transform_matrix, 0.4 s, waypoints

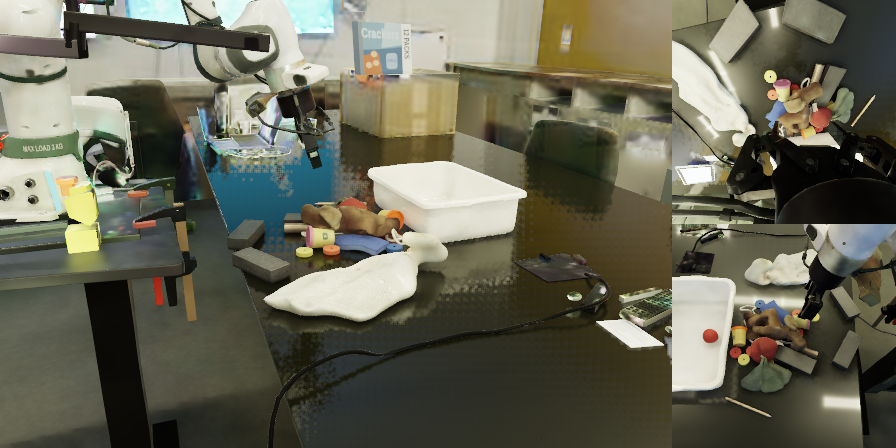R 523 14 185, 28 -4 -96, 17 99 0, 87. Camera 195 -1127 463, 30 90 -33, 95 -31 0
matrix: -0.945 0.168 0.279 0.523 0.163 0.986 -0.044 0.014 -0.283 0.004 -0.959 0.185; gripper: 0.087

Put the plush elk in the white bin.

matrix: -0.956 0.082 0.282 0.563 0.080 0.997 -0.016 0.006 -0.283 0.007 -0.959 0.070
